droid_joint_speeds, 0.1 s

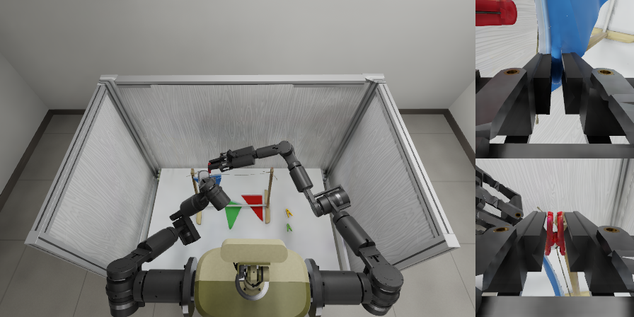R joints -24 104 73 -32 76 75 -65, 527 165 523, -3 94 -35, 98 -3 -18, 16. L joints -134 -112 147 -108 13 142 35, 480 219 466, 53 21 -82, -83 -8 -55, 8. Camera -124 26 1543, 56 2 -83, 1 -100 -1

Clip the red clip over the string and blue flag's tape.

[0.03, 0.02, 0.03, 0.13, 0.00, -0.02, -0.10, 0.81, -0.02, 0.01, -0.03, 0.04, -0.03, -0.04, 0.00, 1.00]
